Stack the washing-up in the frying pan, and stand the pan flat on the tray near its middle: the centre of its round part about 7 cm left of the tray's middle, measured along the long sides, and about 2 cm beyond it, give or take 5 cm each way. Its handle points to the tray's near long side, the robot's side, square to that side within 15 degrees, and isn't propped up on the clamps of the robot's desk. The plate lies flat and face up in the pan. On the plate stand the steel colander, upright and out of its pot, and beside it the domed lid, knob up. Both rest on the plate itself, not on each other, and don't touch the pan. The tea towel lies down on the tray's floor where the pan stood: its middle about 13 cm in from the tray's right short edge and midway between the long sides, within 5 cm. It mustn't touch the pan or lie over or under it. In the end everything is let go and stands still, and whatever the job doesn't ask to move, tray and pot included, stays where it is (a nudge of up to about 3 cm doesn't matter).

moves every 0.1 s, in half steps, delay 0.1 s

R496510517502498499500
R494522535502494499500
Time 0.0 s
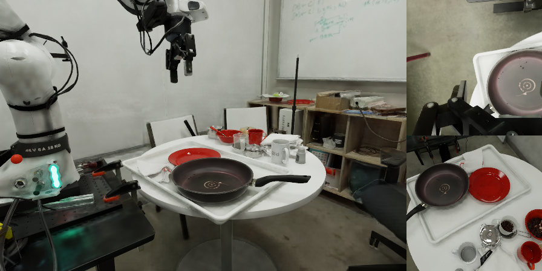C516 R484513421503596473446525581088e373417400

R486548579505488496500
R482570617509482494500
R474592650510480494493
R470602663510480494493
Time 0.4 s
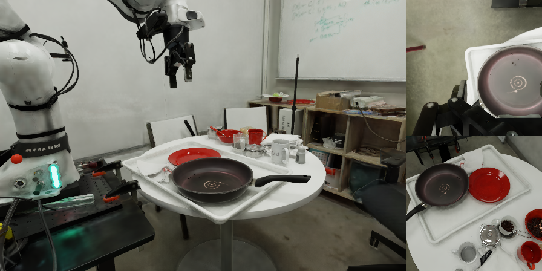C516 R482520434508597475440524576086e376417401

R468606668510478494491
R470606667513478495500
R467608666510480494493
R466608664508480493500
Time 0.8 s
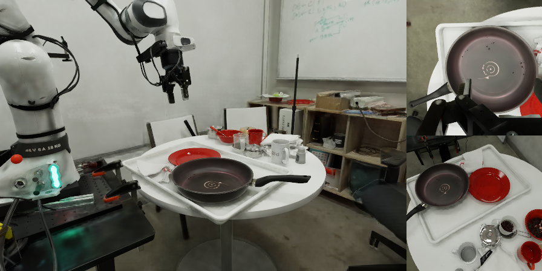C516 R477535459514597481431524568077e384416408

R465610662504482490490
R465612662501480487495
R467612661495482483489
R466614664494482481494
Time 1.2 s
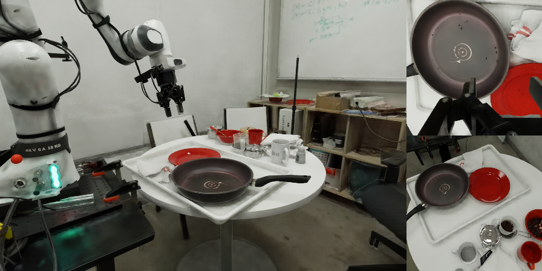C516 R469551481522596483425528560067e396418419

R465616667491484478486
R461620668489484477492
R458624665484486472485
R458624661479488469492
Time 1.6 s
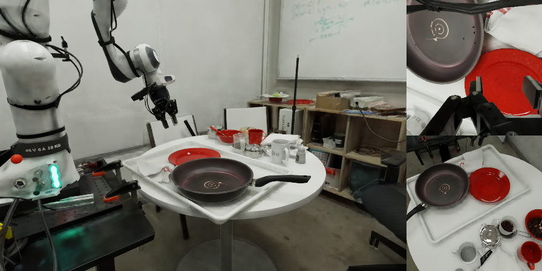C516 R462565500534592482423538551053e408423434

R458624661477490464485
R458626661476490462492
R460622658476492462487
R464622652478492461493
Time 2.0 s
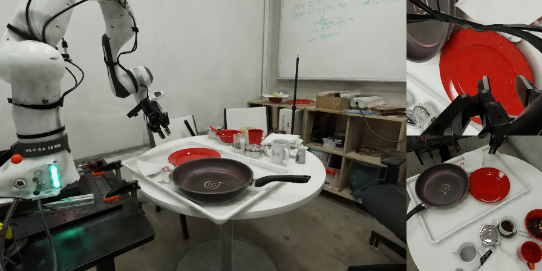C516 R451584523550582474427557539035e414441460

R479600627482494466492
R492578600487496473500
R509546565493498481500
R521518541497500486500
